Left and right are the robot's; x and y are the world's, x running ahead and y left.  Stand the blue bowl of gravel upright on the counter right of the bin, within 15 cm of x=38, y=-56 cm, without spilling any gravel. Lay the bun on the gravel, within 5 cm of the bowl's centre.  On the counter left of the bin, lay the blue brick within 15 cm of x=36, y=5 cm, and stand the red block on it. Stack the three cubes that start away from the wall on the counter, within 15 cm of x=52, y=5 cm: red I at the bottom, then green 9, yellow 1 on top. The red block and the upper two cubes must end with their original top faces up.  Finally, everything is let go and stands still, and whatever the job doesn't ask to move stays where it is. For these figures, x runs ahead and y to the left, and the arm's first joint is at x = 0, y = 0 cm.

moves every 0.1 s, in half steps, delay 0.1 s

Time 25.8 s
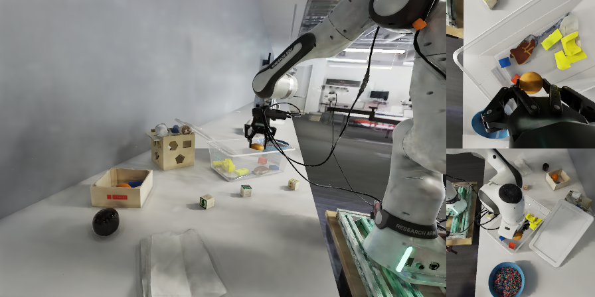C517 R544567482497600500400497496062e605449392

R552424573498504490490
R552450579498502490490
R552470585498500490490
R550484591498500490490
R546498593498500490490
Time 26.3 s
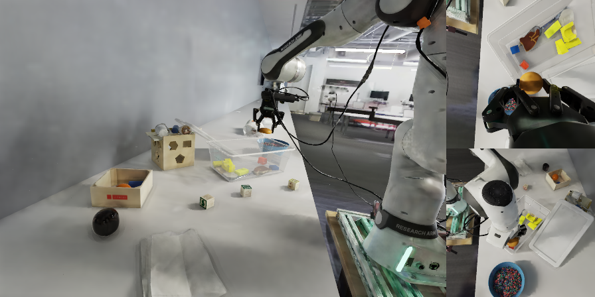C517 R554553494496600501400496499062e609448393

R542508595496500490490
R538518595496500492490
R536524595496500492490
R536532593496498492490
R536536591494498492490
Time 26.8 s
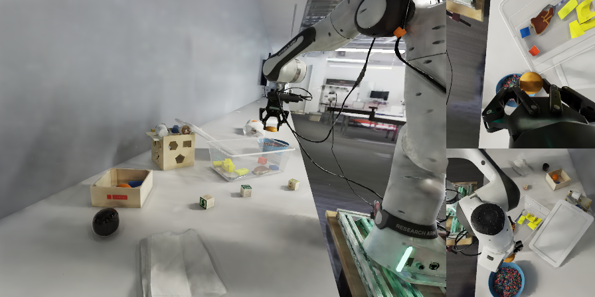C517 R565554511497600501400498499062e603453401

R534544589494498494490
R532548587494498494490
R526558581496498494490
R520560572496498494490
R507550556496498496490
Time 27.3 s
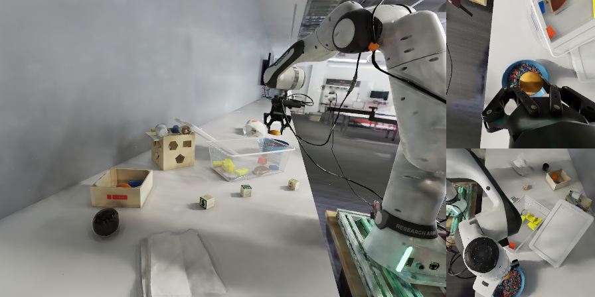C517 R573562523499600501400499499062e598459410

R499548544
R493544534
R489542528
R489538524
R487534522
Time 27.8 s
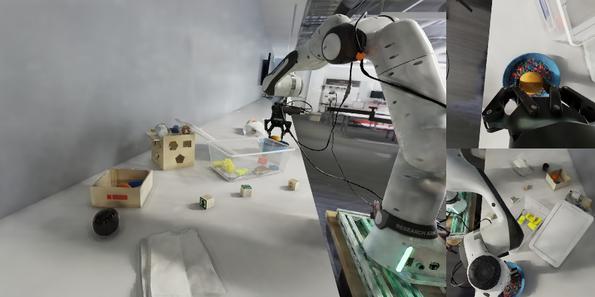C517 R576570528500600499400500499062e595465416

R486530520
R486528520
R486526518
R486526518
R486526516
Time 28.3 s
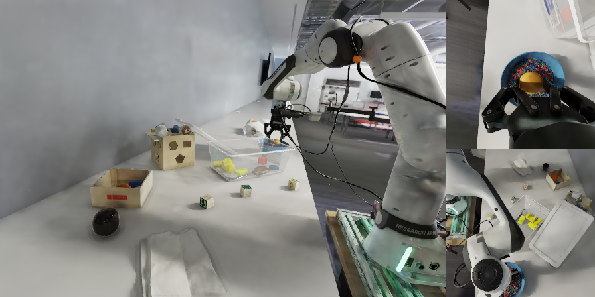C517 R576574528500600499400500499062e594466418

R486520516
R488516516
R488510516
R488508516
R486508514
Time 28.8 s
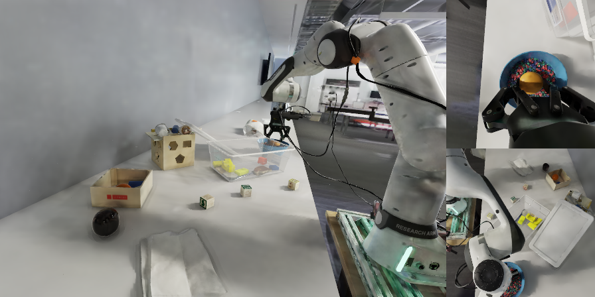C517 R575576528500600499400500499062e593467419

R486508514
R488508514
R492506512
R496504508
hold
hold
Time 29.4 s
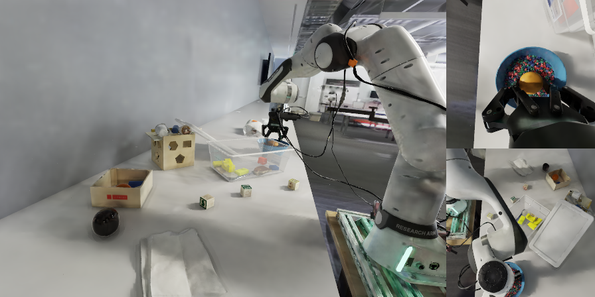C517 R574577531500600499400500498062e592469420

R502496496
R502496496
R502498494
R500498494
R500498494
R500498494
R500498494
R500498494
R500498494498500500514
R500498494498500500511
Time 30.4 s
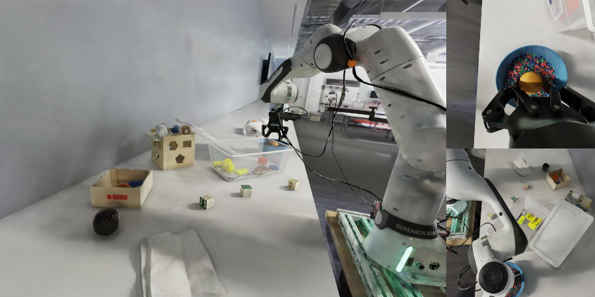C517 R574577531500600500400500498062e592469420

R500498494498500500511
R500498494498500500505
R500496496
R500498496
hold
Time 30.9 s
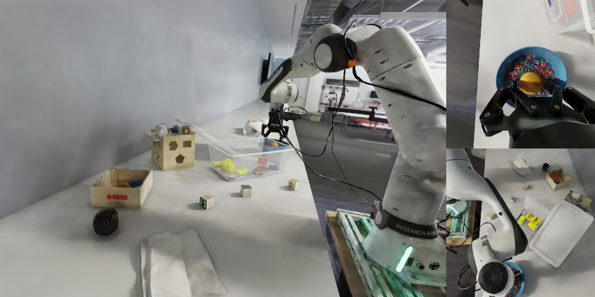C517 R574577530500600499400500498073e592469420

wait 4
R502478500
R502454500
R494426486498490500500
R487404474498480498500
R485408460496466496495
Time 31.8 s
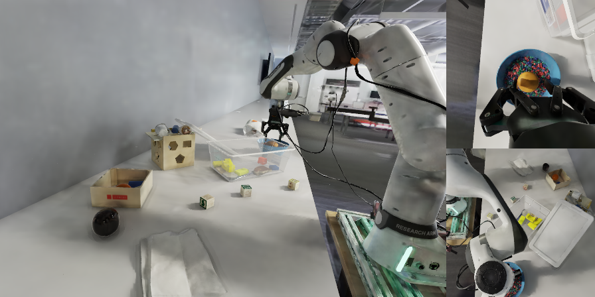C517 R573572529498600498400498496073e593467418

R481422450494456496495
R479444444492450496494
R481462440492448494500
R483474438492446492500
R483478436494446492500
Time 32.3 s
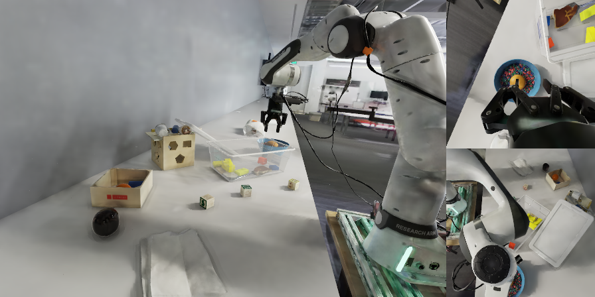C517 R567558520498600492405496470066e597461413

R482480434494446492500
R482482432494446492500
R484484430494446492494
R484488430494446490494
R486492428494446490493
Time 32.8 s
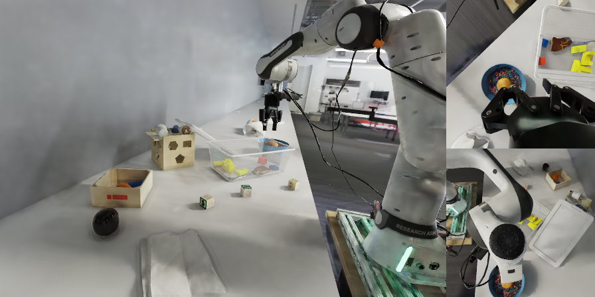C517 R562554508503599487420495440062e599457408

R486496428494446490500
R486500430496446490500
R488504430496446490500
R490510430498446488500
R492514430498446488500
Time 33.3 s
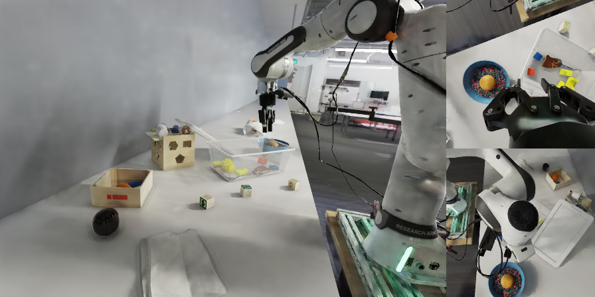C517 R556553495512598484445493417057e600454402

R496520432498446488500
R497526436498446488500
R501534442500446488500
R503542446502444490500
R505550456504444490500
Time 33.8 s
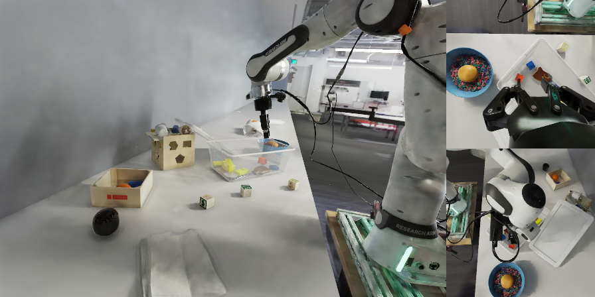C517 R554557481523596485475491404057e601452398

R507558462504444492500
R511564472506444492500
R516568480506444492500
R518568488506448494500
R518564494506454496500
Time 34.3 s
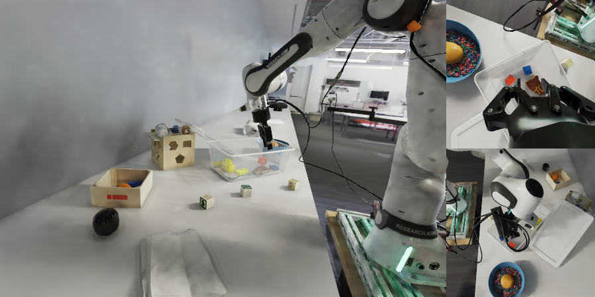C517 R556568473533594492507489401057e601451395

R516554500506462496500
R510536506508472498500
R506530510508480500500
R502526512508486502500
R502526512506490502500
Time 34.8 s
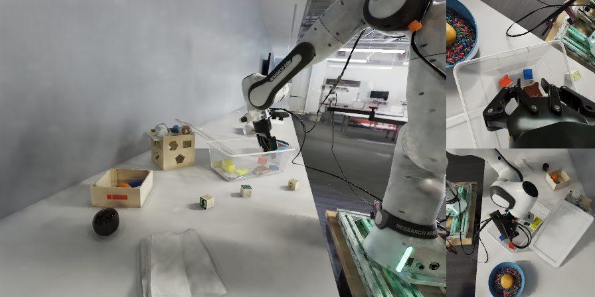C517 R559576471537593498525488404057e601451394

R502526514506490502500
R504526516508490500500
R504526518508492500500
R504528518508492500500
R500524518508494502500
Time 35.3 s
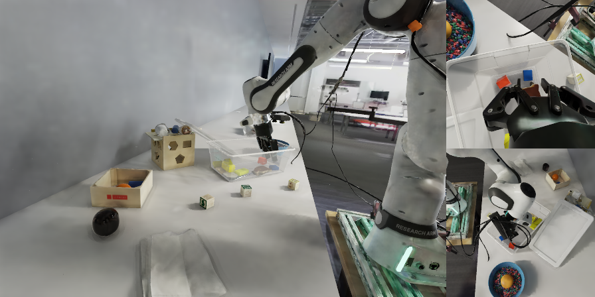C517 R560579470537593499528488405057e601451394

R498520520506494502500
R498516520506494502500
R497512522506496500500
R497512522508496500500
R497512522508496500500
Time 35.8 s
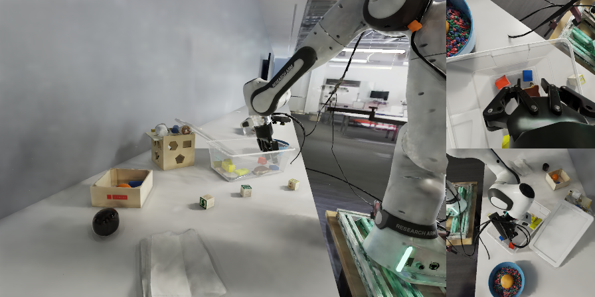C517 R560580470537593500530488405057e600451394

R498512518506498500500
R500508512
R500504506
hold
R496498500
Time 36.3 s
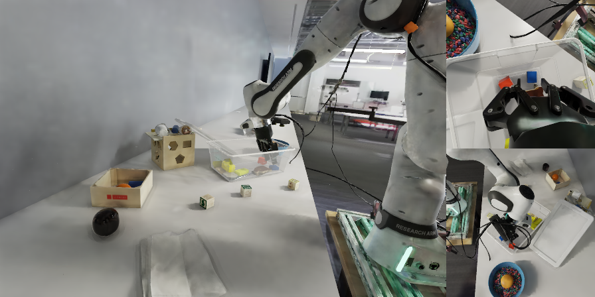C517 R560582472537593503531490406057e599452395

R496496498
R498496498
hold
hold
hold
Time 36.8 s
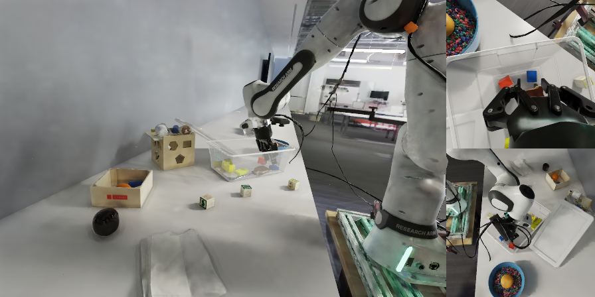C517 R560582472537593503531491405057e599452395

R502506502498498502500
R504512504
R506514504496496504500
R508520502496496504500
R508526500496496504500
R510528498496496502500
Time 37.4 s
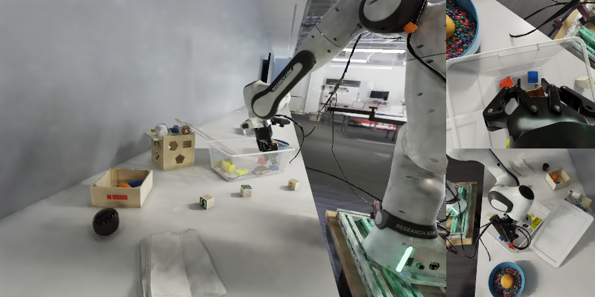C517 R560582473536593504531492405057e599452395

R510530498496496502500
R510524498496496502500
R508518500496496502500
R506514500496496502500
R506510500496496502500
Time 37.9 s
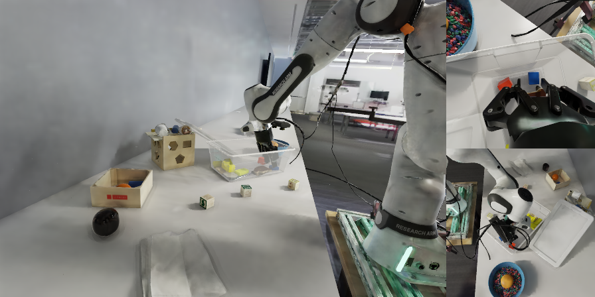C517 R561585473536593504531492405057e598453396

R506508500496496502500
R506508500496496502500
R504508498496496502500
R502506498
R500504496
R496502496
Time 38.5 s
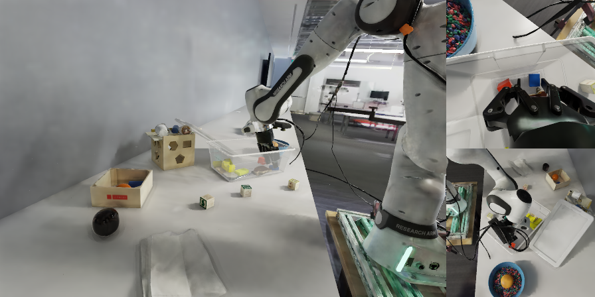C517 R562586473536593503533491406057e598453396

R494502496
R496500496
R496500496
hold
hold
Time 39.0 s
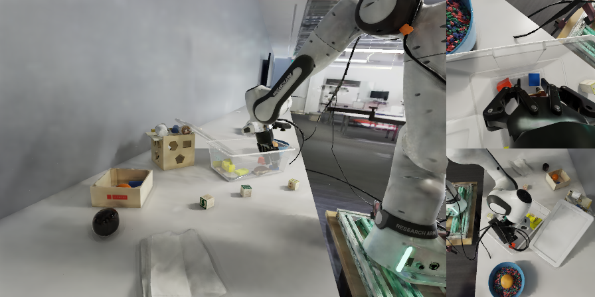C517 R562587473536593503533490406057e598453396

hold
hold
hold
R500500500500500500460
R500500500500500500460
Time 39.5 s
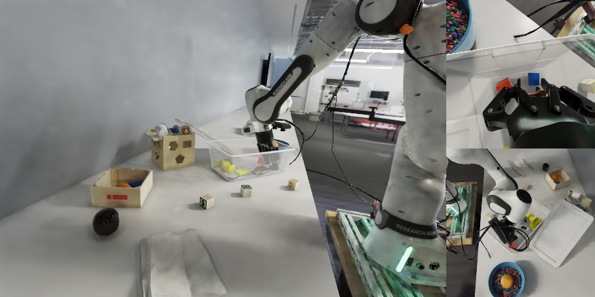C517 R562587473535594503533490406056e598453396

R500498500500500500460
R500498500500500500460
R500498500500500500466
R500500500500500500472
R500500500500500500472
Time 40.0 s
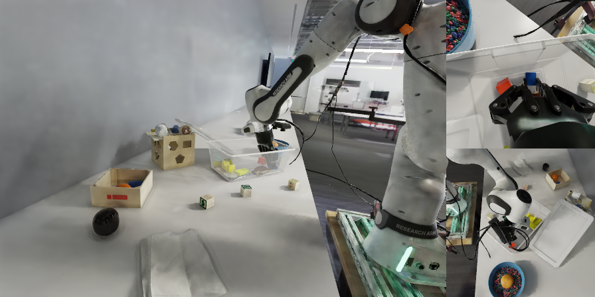C517 R562587473535594503533490406028e598453396

R500500500500500500472
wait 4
R492476500
R484454500
R468412493
R458376481
R451358459
R449352439
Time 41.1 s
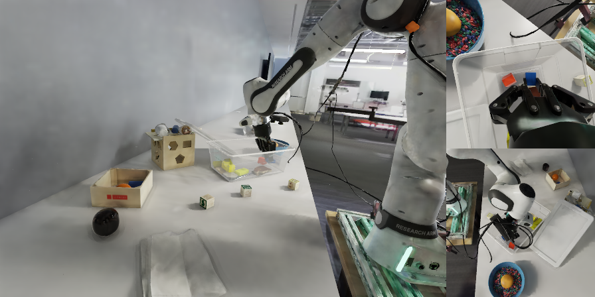C517 R557577473534594503533491406028e601451394

R456374425
R464398417
R472424413500506496490
R478442410502506494490
R484454408502508494490
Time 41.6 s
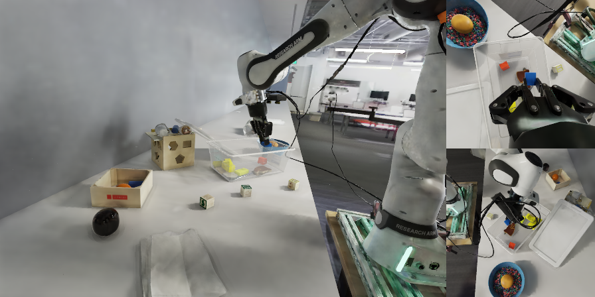C517 R547557461533594503536490407028e609447387

R488464404502508494490
R492474398502508496490
R496480396502508496490
R500486392502506496490
R502490392502506496490
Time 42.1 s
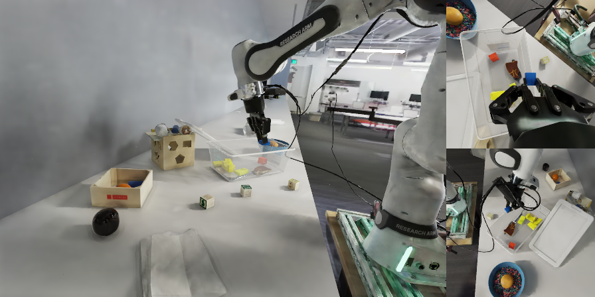C517 R542552445534594503536490407028e613445382

R506496394504506496490
R508502394504508496490
R510506396504508496490
R510510398504508496490
R510516400504508498490
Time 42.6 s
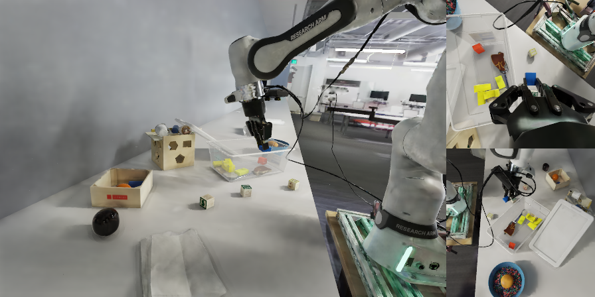C517 R540554427534594503536489407028e617444378

R510520402504508498490
R508524404504506498490
R506530406504506500490
R504536410506506500490
R504540412506506502490
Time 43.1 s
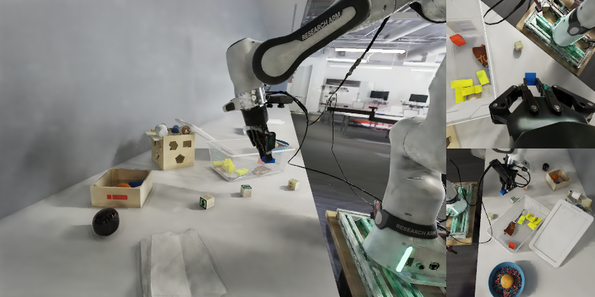C517 R539558410536593502536488407028e619444375

R504544414506506502490
R504548416506506502490
R504554420506506502490
R502560424504506502490
R502570434504506500490
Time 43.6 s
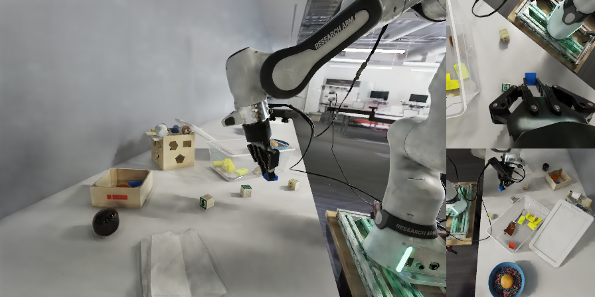C517 R539566394535593503536489407028e618444373

R503572444504506500490
R501560460504508498490
R501556472504508498490
R500548482504506500490
R500544488504506500490
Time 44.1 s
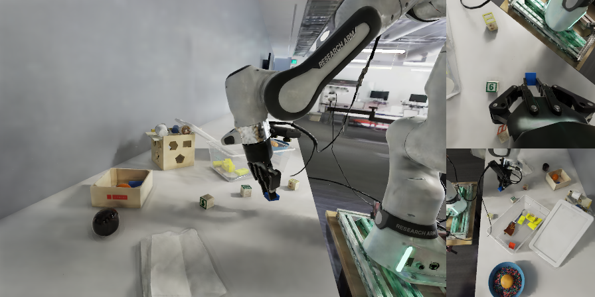C517 R540577386535593502536489407028e613445373

R502538488504506500490
R502534490506506500490
R500530492506506500490
R500526492506506500490
R502526494506504500490
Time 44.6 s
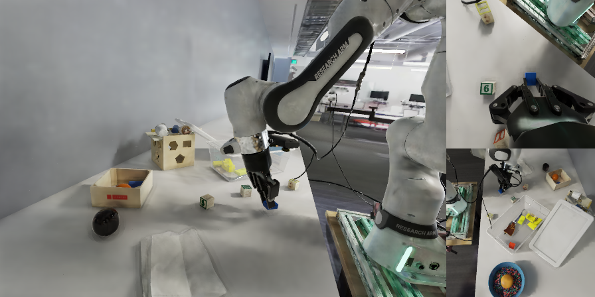C517 R539583385535594502535489407028e609445374

R502524494506504500490
R502522496506504500490
R502516496506504498490
R502512496506504498490
R502508496506504500490
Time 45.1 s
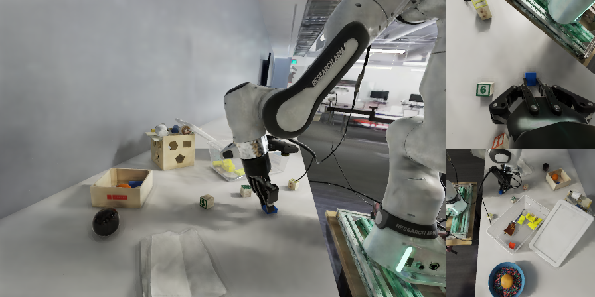C517 R539586385535594501535488407028e606446374

R500506498506504500490
R500504498506504500490
R502504498506504500490
R502504498506502500490
hold
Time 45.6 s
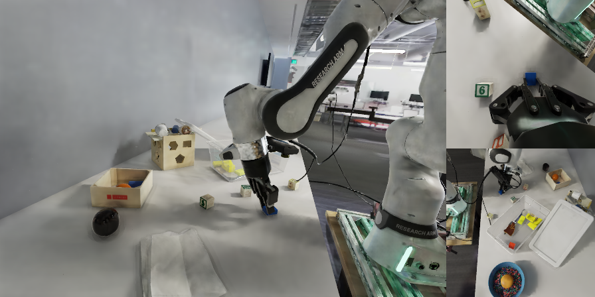C517 R539587384535594502534489406028e606446374

R502502504
R502500508
R500500508
R500500506
hold
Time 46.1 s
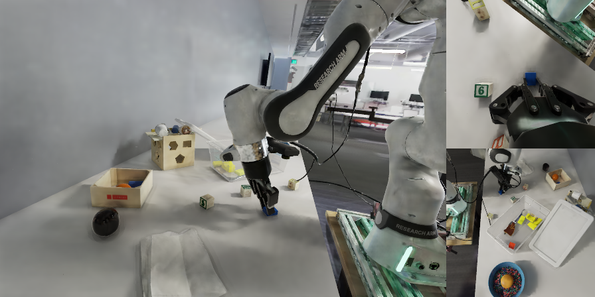C517 R540587384535593503533491406028e606446374

hold
hold
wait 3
R500500500500500500520
R500500500500500500520
R500500500500500500520
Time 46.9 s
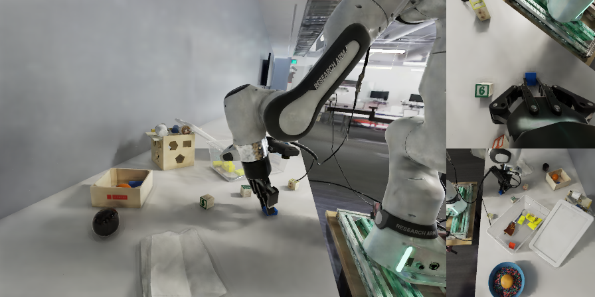C517 R540587384535593504534491406032e606446374

R500500500500500500512
hold
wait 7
R492478500
R484456498
R474418517502498498500
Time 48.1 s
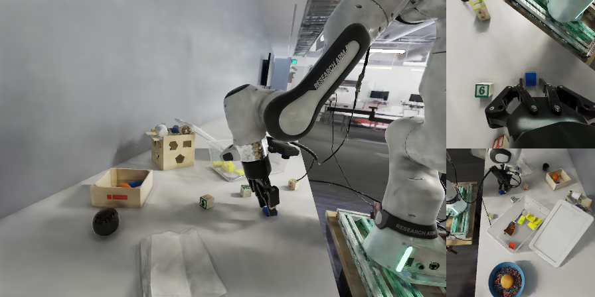C517 R539587384535594504534491406047e606446374

R469382533502494496500
R475372555504490494500
R482376572506486494500
R494398580506484492500
R502416584504484492500
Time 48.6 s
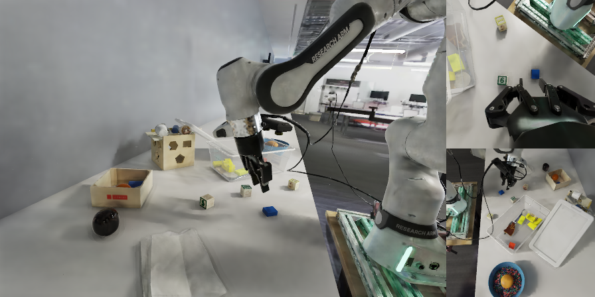C517 R533571392535593509537495407047e611445374

R506432584504484490500
R508438584504482490500
R510442586504482490500
R512444586502482492500
R514448588502484492500
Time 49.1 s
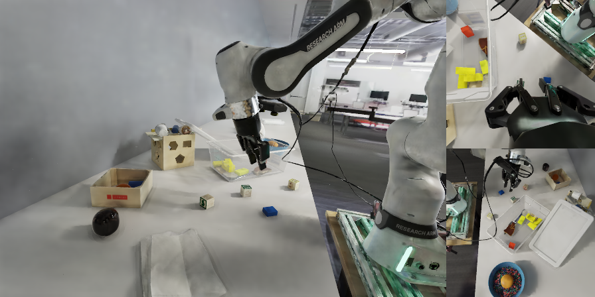C517 R532561407535592517545499411047e614444375

R516450590502484492500
R518456592504484492500
R518460592504484492500
R520464592504484492505
R520468592504484492505
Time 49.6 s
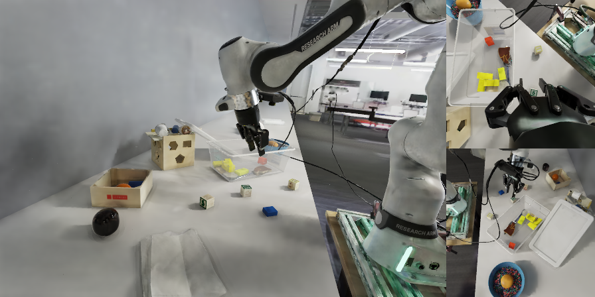C517 R534555424535590525552503415047e615444376

R518476594504484492505
R516482596504484494500
R514490596504482496500
R514498596504482496500
R514508596502482496500
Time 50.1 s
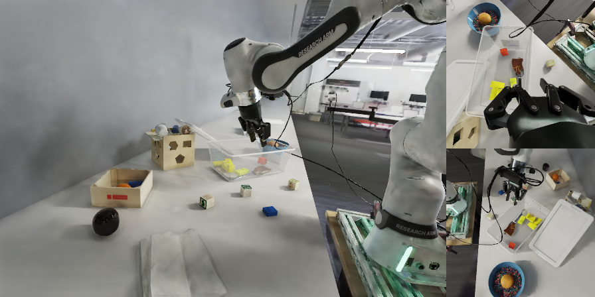C517 R538552443535587533559506420052e615444378

R516516596502482496500
R518524594504482496500
R520530592504482496500
R524538585504482496500
R526542583504484498500
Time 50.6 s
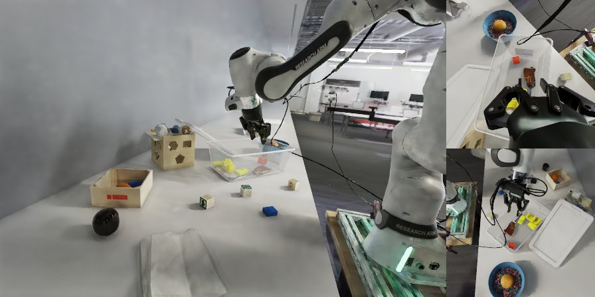C517 R540555458533586540566509425052e613445381

R528550579504484498500
R528552575504484498500
R521540554502486496500
R519538546500488496500
R515536540500490498500
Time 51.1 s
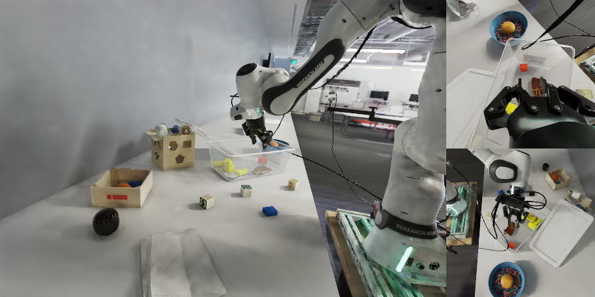C517 R545564471531583546571512431052e610446385

R515534540500490498500
R515530534500494498500
R515526530
R513524524
R510520522
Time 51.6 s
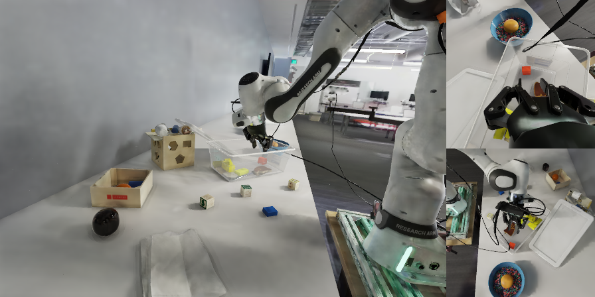C517 R547569476529583548574512434052e607447387

R510518522
R510518522500498500500
R510516522
R510518522
R510514518
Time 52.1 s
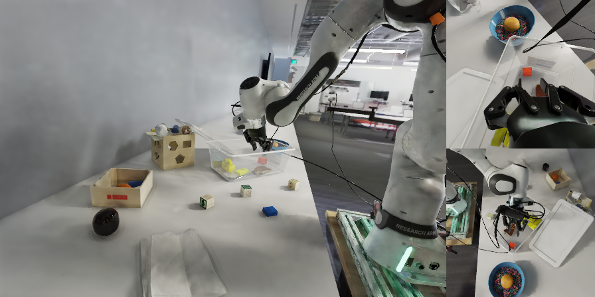C517 R548572478529583548575512435052e605448389

R508510514
R506504510
R504502510
R504500508
R502500506
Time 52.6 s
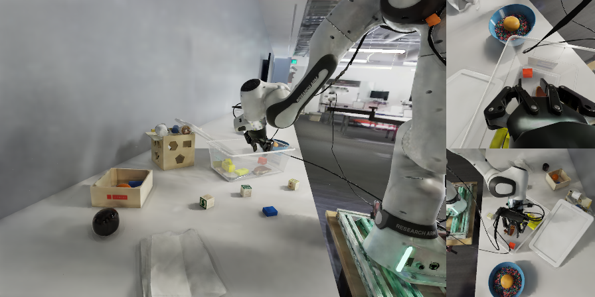C517 R549574479529583548575512435052e604449389

hold
hold
hold
hold
hold
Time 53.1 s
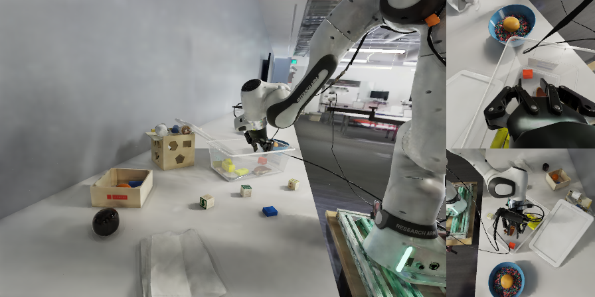C517 R549574480529583548575512435052e604449390

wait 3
R502514510
R506530518
R511542524
R511546528500502500500
R511542526
